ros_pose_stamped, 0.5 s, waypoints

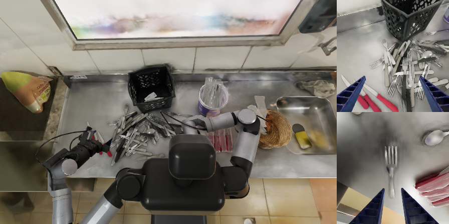R 182 -123 57, -16 -20 -97, 80 -60 0, 33. L 245 408 215, 74 -34 -58, -40 -92 2, 103. Camera -46 38 1219, 39 2 -92, 0 -100 -2
right_pose: {position: {x: 0.1821, y: -0.1226, z: 0.0573}, orientation: {x: 0.887, y: 0.443, z: -0.117, w: 0.056}}
right_gripper: {position: 0.0329}
left_pose: {position: {x: 0.2452, y: 0.4076, z: 0.2154}, orientation: {x: 0.871, y: -0.179, z: 0.447, w: 0.102}}
left_gripper: {position: 0.1034}

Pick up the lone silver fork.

right_pose: {position: {x: 0.1694, y: -0.1342, z: 0.0173}, orientation: {x: 0.888, y: 0.441, z: -0.118, w: 0.056}}
right_gripper: {position: 0.0320}
